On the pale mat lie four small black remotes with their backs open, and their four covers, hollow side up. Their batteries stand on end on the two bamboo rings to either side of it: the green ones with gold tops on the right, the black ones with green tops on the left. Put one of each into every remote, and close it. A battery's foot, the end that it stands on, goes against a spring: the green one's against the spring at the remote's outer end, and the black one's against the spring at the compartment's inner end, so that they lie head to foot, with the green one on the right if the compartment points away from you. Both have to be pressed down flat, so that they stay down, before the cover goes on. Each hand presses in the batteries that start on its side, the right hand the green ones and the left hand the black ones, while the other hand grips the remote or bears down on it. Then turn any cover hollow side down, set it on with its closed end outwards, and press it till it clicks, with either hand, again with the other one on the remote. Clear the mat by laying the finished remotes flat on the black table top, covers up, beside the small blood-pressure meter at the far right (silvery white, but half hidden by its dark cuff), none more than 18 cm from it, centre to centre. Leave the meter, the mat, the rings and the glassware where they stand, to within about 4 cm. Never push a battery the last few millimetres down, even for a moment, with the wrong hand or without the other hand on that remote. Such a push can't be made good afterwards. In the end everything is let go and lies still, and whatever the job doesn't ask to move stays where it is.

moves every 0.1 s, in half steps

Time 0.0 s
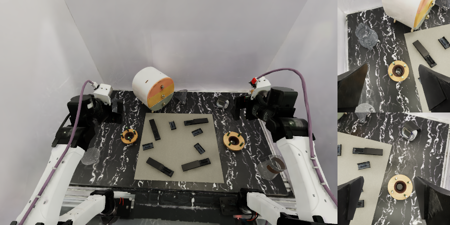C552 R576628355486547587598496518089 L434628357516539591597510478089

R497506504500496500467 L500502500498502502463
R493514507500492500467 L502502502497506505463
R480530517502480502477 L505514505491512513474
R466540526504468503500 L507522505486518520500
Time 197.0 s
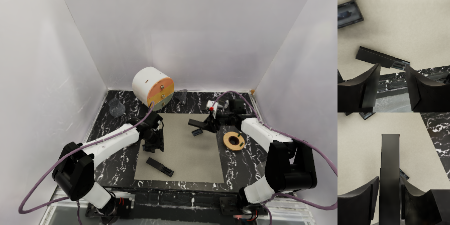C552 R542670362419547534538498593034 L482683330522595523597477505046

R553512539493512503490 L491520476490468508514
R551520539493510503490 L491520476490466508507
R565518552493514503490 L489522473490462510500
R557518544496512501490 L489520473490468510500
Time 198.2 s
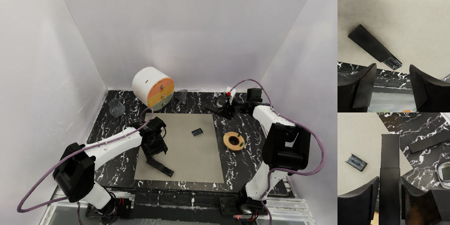C552 R566669383428547551557497582034 L482686325510598519588482544056

R560524545493518505490 L483520474492466511500
R562524547491518502490 L483520474491466513500
R574522558493522503490 L483522470489462512500
R566524548493520503490 L485520475491468513500
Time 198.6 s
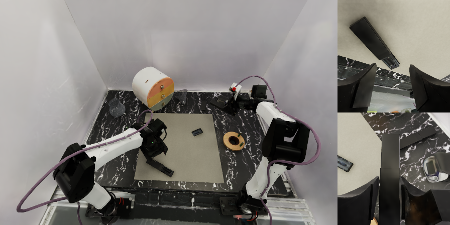C552 R576668392432546558563497577034 L482687322506598517580485558056

R568528546491522502490 L483522472489468512500
R570528550491522502490 L481524472489466514500
R579522565494524501490 L480526469489462514500
R568526548494520501490 L479526471489468514500
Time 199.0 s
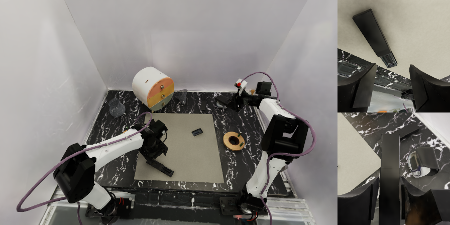C552 R585668400437545563570497572034 L482687321504599514572488569056

R571530545491522502490 L479528471489468514500
R570530547491522502490 L479528471489468516500
R580528559491526502490 L480532469489466516500
R568530546491522502490 L479530471489472516500
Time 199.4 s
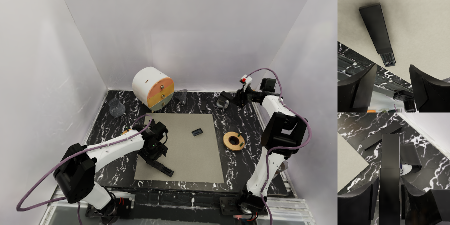C552 R593667408443545569575496566034 L482688319501599512562490578056

R571534543491524504490 L479536473491476516500
R573534545491524504490 L478538475491478516500
R582530557491526504490 L478544475489480516500
R571532545491522502490 L478542477491484516500
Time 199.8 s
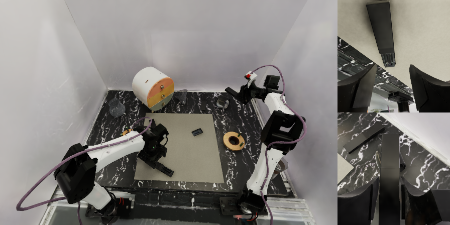C552 R602667416449544574581496559034 L482689317499600509555492583056

R573542541489524504490 L479544482491488516500
R573552541489526504490 L481546482491490515500
R571552545491526504490 L483546484493492515500
R571574543491528504490 L483542484493494513500
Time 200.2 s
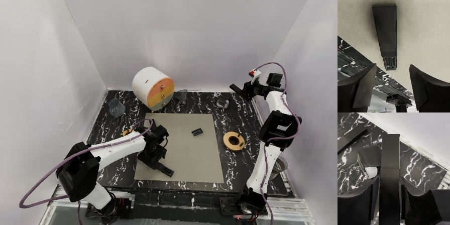C552 R611669423455544577586497551034 L481692316497600507552495585056

R568592536491532504490 L486534487496496511500
R556580527493526503490 L488530487496496511500
R549584530498526502490 L488528487496496511500
R545588529500526500490 L486528487496496511500
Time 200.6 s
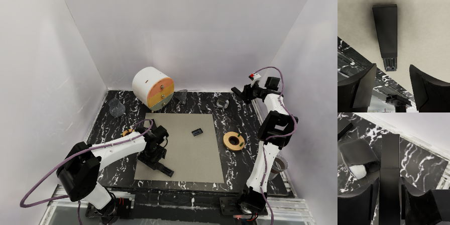C552 R615678426462547580590501543034 L481692316497600507552496586056

R540582526502522498490 L486528487496498511500
R535598521498522500490 L486526489496498511500
R531602516498520502490 L489516494498498508500
R527596516498518502490 L494506499
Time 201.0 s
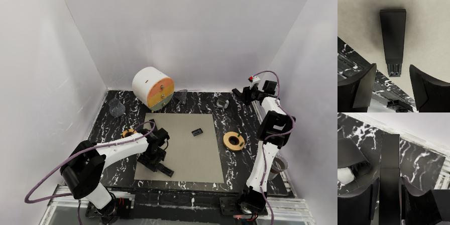C552 R618684428467546582593500537034 L480696315493600505551500586056

R524588513498516500490
R520578510500512500490
R519570508500510500490
R517564505500510500490
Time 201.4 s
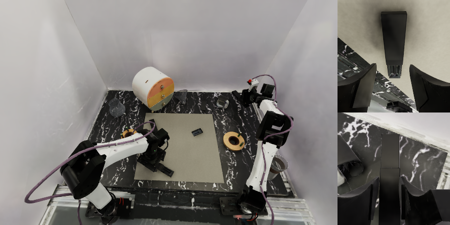C552 R620691430471546584594500533034 L479696315492600505550500586056

R514564503498508500490
R512564500498508500490
R512566500496508499490
R511566498496506501490
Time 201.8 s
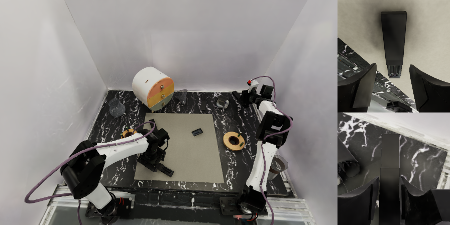C552 R620692430472546584595499532034 L479696315492600505550500586056

R511566498496506501490
R513560496496506501490
R511552498498506502490
R509548498498506502490
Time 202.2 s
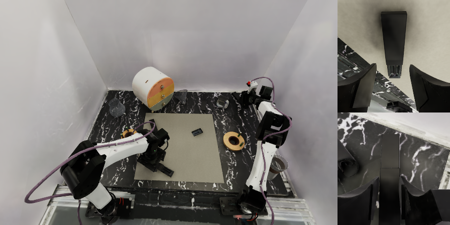C552 R621695430472546584595500532034 L479696315492600505550500586056

R509548498498506502490
R509550498496506501490
R509550496496506501490
R507546495496504501490
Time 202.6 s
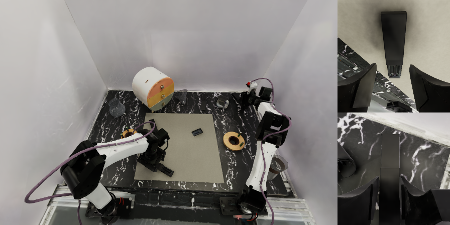C552 R621698430472546584595500531034 L479696315492600505550500586056

R505534497
R504512499
R504498501
hold
